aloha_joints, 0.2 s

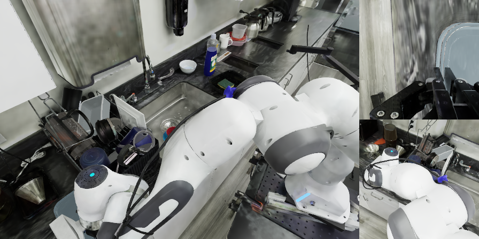R joints 46 53 -2 -83 17 147 133, 534 552 22, 6 24 -97, 98 -22 0, 6. Camera 219 557 784, 37 -59 -72, -84 -54 0
[0.809, 0.926, -0.035, -1.452, 0.295, 2.569, 2.318, 0.07]

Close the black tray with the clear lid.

[0.829, 0.881, -0.046, -1.465, 0.285, 2.528, 2.346, 0.00]
